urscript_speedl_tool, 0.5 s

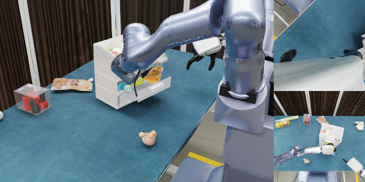R 260 568 1234, -16 99 -6, -93 -17 -33, 97, tips -6 72 137, -11 153 138, -22 84 85, -38 77 76, -54 79 68. L 53 547 1165, -23 84 49, 69 -21 69, 83, tips -5 76 133, 5 144 143, 18 82 84, 32 76 70, 49 80 63. Camera 700, 0 48 88, 100 0 0

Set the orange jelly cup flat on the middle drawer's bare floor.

speedl(in_tool([0.000, 0.000, 0.000, 0.00, 0.00, 0.00]), a=5) # right
rq_move(4) # right
set_thumb([0.000, 0.000, 0.000]) # right
set_index([0.000, 0.000, 0.000]) # right
set_middle([0.000, 0.000, 0.000]) # right
set_ring([0.000, 0.000, 0.000]) # right
set_little([0.000, 0.000, 0.000]) # right
speedl(in_tool([-0.005, -0.005, 0.022, 0.00, 0.00, 0.00]), a=5) # left
rq_move(163) # left
set_thumb([0.000, 0.000, 0.000]) # left
set_index([0.000, 0.000, 0.000]) # left
set_middle([0.000, 0.000, 0.000]) # left
set_ring([0.000, 0.000, 0.000]) # left
set_little([0.000, 0.000, 0.000]) # left
